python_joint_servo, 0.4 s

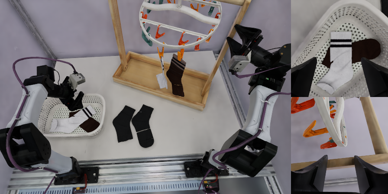R joints -33 79 75 24 -77 -68, 381 -364 464, 70 71 9, -5 -8 100, 51. L joints 10 90 75 -58 30 56, 329 305 149, 35 -45 -82, -78 -63 1, 85. Camera -126 -29 888, 52 -1 -85, -5 -100 -2
right.servo_j([-0.573, 1.371, 1.315, 0.412, -1.340, -1.194])
right.gripper.move(0.051)
left.servo_j([0.180, 1.565, 1.316, -1.016, 0.529, 0.981])
left.gripper.move(0.085)

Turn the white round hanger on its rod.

right.servo_j([-0.573, 1.375, 1.300, 0.401, -1.341, -1.192])
right.gripper.move(0.052)
left.servo_j([0.180, 1.565, 1.316, -1.014, 0.529, 0.981])
left.gripper.move(0.086)
